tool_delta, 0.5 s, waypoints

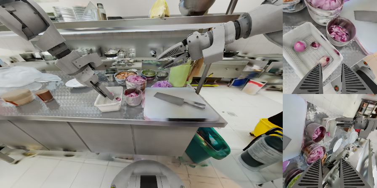R 107 89 427, -81 45 38, -56 -78 -28, 50. L -191 252 371, 31 92 25, 81 -12 -57, 58. Base. Camera 1209, -1 54 84, 100 2 0

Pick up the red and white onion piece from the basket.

R500500500500500500499 L497484517505492465499 B500500500
